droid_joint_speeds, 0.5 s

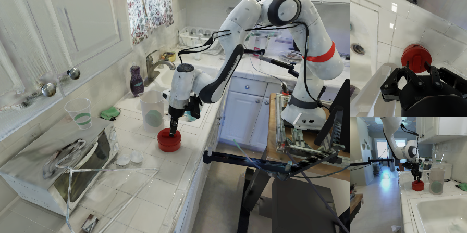R joints 9 39 21 -106 -32 151 34, 587 335 89, 17 4 -98, -29 96 -1, 57. Camera 321 1041 780, 26 -74 -62, -94 -33 0

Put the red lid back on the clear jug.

[0.02, 0.06, -0.03, 0.04, -0.02, 0.02, 0.01, 0.35]
